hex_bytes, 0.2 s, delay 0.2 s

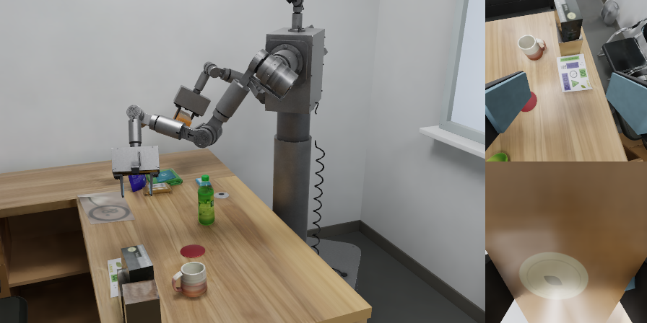R -287 632 2295, -47 88 -8, 86 48 16, 57. L -345 656 1505, 9 80 -59, -99 0 -16, 82. Base. Camera 908, 0 34 94, 100 0 0

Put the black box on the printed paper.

800800800800800800601B34824B6989E7C372A000800800800
